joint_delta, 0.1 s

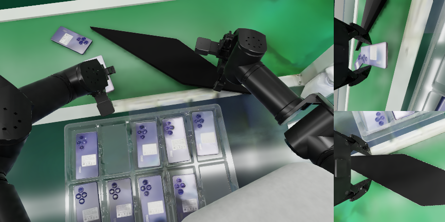R joints -52 -12 48 -49 32 43 73, 558 -188 7, 3 9 -100, 93 -36 0, 84. L joints 89 152 43 -66 -31 -4 -30, 630 271 41, 48 12 -87, -24 97 0, 79. Camera 169 72 878, 31 -5 -95, -15 -99 0

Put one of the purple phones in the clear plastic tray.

R498507501506500502499462 L492494500484497509493459
